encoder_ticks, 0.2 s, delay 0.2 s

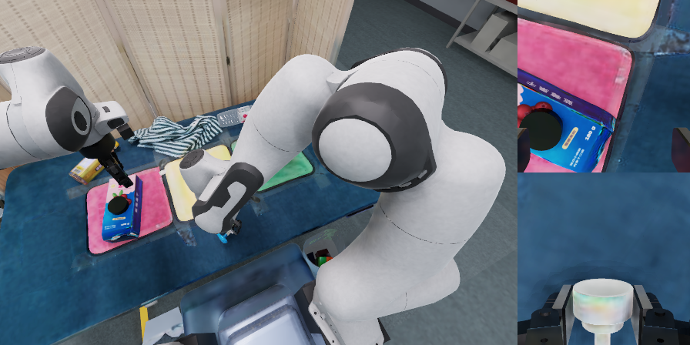R joints -9 17 42 -144 -17 140 63, 314 -21 38, -23 -14 -96, -84 -47 27, 33. L joints -1 -13 -3 -134 -1 120 23, 466 215 283, -1 0 -100, -95 -32 1, 85. Camera 6 -4 817, 52 -19 -83, -36 -93 0
1944,2242,2521,405,1856,3640,2770,33,2032,1901,2016,527,2041,3416,2304,85

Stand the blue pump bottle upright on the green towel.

1978,2284,2496,430,1825,3660,2816,0,2033,1910,2011,543,2043,3412,2295,85
